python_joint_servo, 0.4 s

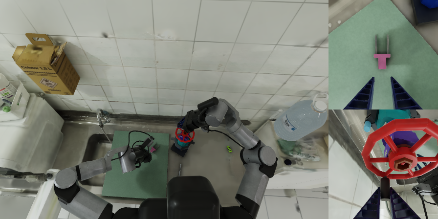R joints -90 -54 44 -85 -100 82 73, 460 -31 256, 15 47 -87, -95 32 0, 17. L joints -79 85 -82 -131 67 45 55, 367 158 58, 37 -33 -87, -67 -74 0, 30. Camera 58 50 1170, 48 0 -88, -2 -100 -1
right.servo_j([-1.564, -0.945, 0.765, -1.488, -1.749, 1.431, 1.273])
right.gripper.move(0.017)
left.servo_j([-1.383, 1.487, -1.439, -2.281, 1.169, 0.792, 0.959])
left.gripper.move(0.030)

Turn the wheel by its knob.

right.servo_j([-1.537, -0.934, 0.731, -1.585, -1.714, 1.438, 1.356])
right.gripper.move(0.011)
